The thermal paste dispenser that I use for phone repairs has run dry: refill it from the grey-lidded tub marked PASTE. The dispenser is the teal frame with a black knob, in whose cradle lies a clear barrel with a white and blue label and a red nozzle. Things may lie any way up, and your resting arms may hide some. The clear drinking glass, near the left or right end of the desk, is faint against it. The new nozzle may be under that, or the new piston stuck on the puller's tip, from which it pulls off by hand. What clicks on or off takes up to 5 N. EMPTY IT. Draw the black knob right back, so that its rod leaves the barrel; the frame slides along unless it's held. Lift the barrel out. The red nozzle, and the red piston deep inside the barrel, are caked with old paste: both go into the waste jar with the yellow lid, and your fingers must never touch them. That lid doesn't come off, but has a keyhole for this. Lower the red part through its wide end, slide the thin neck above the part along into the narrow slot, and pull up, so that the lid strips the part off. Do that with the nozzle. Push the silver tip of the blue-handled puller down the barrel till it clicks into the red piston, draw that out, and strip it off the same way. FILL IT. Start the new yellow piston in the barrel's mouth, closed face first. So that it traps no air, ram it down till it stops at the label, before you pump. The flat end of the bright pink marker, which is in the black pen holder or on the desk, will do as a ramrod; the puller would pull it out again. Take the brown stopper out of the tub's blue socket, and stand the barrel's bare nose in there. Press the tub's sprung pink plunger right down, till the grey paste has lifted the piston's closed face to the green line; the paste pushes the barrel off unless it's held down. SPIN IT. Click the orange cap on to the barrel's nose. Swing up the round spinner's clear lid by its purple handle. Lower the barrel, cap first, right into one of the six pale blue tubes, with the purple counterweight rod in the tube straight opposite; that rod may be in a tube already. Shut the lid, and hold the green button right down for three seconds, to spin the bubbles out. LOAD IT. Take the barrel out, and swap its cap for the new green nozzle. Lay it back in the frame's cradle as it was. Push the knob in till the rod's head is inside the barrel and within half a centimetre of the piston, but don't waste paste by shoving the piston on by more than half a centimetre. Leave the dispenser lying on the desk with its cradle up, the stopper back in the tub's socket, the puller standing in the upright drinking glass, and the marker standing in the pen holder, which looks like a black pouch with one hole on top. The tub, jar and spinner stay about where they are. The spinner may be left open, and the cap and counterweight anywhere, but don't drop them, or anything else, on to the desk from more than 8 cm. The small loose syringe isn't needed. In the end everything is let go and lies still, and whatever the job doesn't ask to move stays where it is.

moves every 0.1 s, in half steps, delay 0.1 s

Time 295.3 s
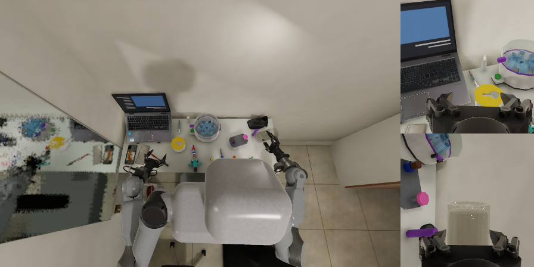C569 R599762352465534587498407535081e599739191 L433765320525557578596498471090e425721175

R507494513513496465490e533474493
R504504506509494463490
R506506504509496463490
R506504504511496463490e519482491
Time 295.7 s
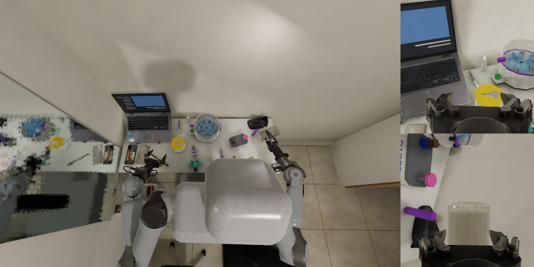C569 R600763354472536589471408528081e602736190 L433765320525557578596498471090e425721175

R506506504511496463490e521480492
R504514500509494463490
R506516500511496465490
R508520501511496463490
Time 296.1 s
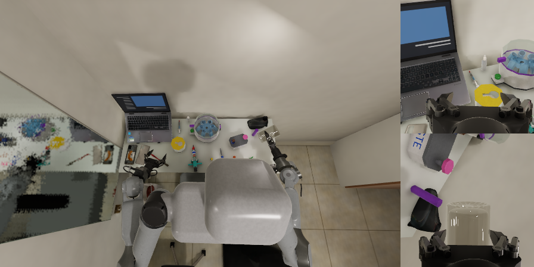C569 R602765355479536591449417521081e604734189 L433765320525557578596498471090e425721175

R508524499509496463490
R508526497509496465490
R506528494511496465490
R507532493509496463490
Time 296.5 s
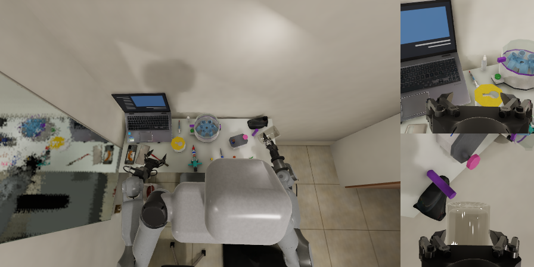C569 R604771354487534593427433515081e604733188 L433765320525557578596498471090e425721175

R509534493509496463490e514490501
R509536493511496463490e514492503
R507542491509496463490
R507548487509496465490
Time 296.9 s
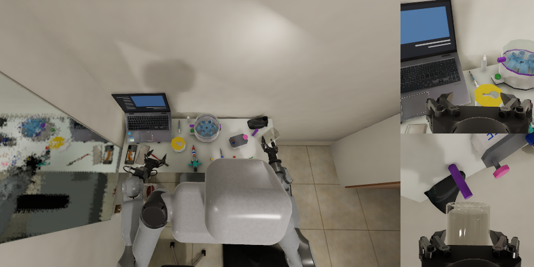C569 R606780352495529596410458508081e606732188 L433765320525557578596498471090e425721175

R507546487509496465490
R509552485509498467490
R509548485508498471490
R507542487506498476490
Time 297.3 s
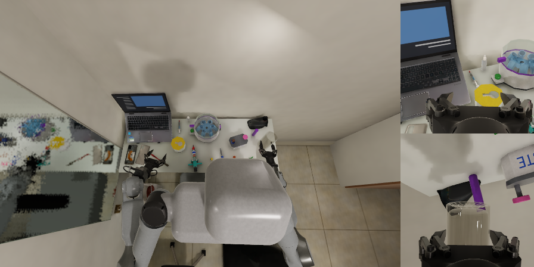C569 R607790349499524597402483504081e605734189 L433765320525557578596498471090e425721175

R505530490505500482490
R504522494505500486490
R504516496505500490490
R504512496505500492490
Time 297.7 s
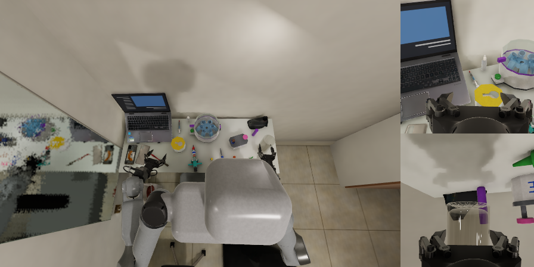C569 R608798346501521598400495502081e603736190 L433765320525557578596498471090e425721175

R504508498505500492490
R504506498503500492490
R504504500502500494490
R502504500504500494490e486512503
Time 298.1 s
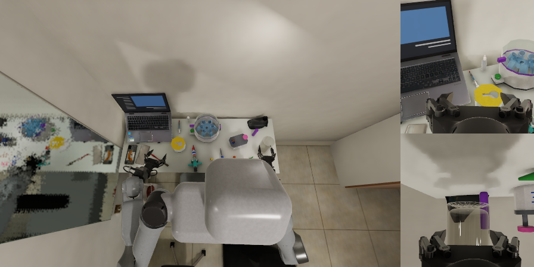C569 R609801345502520598400500502081e601738191 L433765320525557578596498471090e425721175

R502504500504500494490e484512503
R504500500
R506494502
R504492504
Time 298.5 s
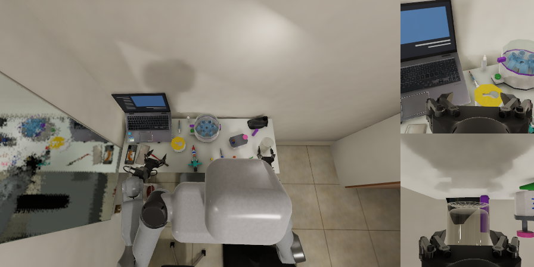C569 R609803344502519598400503502081e600739191 L433765320525557578596498471090e425721175

R502490504
R502490504
R502492502
R500496502
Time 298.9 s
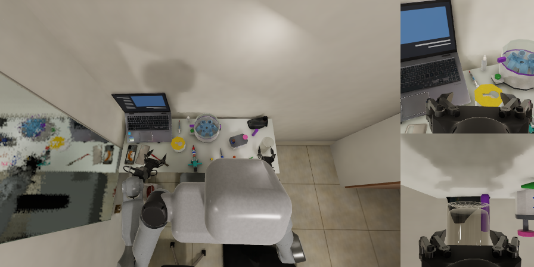C569 R609802345502518598400503502081e599739192 L433765320525557578596498471090e425721175

hold
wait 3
R500504500
R500510502
R500520500
